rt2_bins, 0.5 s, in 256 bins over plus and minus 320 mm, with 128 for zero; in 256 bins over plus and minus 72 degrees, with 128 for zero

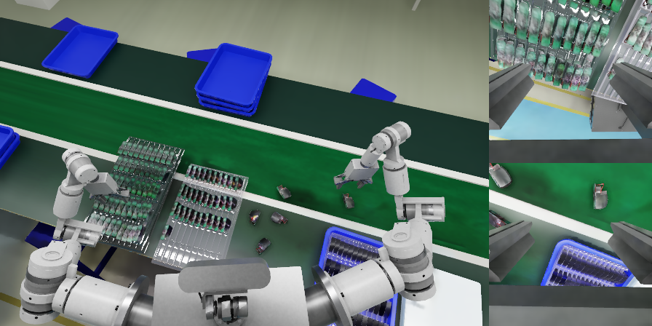R 401 -485 284, 2 -1 -100, -2 -100 1, 74. L 393 478 273, -3 0 -100, 0 -100 0, 74. Camera -84 -30 1399, 49 -2 -87, -5 -100 0

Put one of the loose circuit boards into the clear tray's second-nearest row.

0 128 127 128 128 128 128 1 133 91 112 110 127 126 0
